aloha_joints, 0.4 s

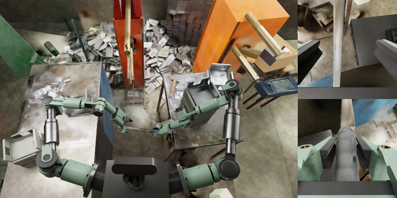R joints 5 63 -21 -115 59 31 46, 325 -83 127, 9 55 -83, 96 -26 -7, 31. L joints 11 58 -9 -112 -91 57 9, 343 90 156, -16 -47 -87, -98 16 9, 75. Camera -104 -48 1385, 49 1 -87, 3 -100 1
[0.194, 1.009, -0.156, -1.952, -1.593, 0.994, 0.150, 1.00, 0.081, 1.093, -0.368, -2.007, 1.037, 0.538, 0.809, 0.41]

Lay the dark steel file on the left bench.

[0.084, 0.960, 0.104, -1.950, -1.732, 0.684, 0.380, 1.00, 0.081, 1.093, -0.368, -2.007, 1.037, 0.538, 0.809, 0.00]
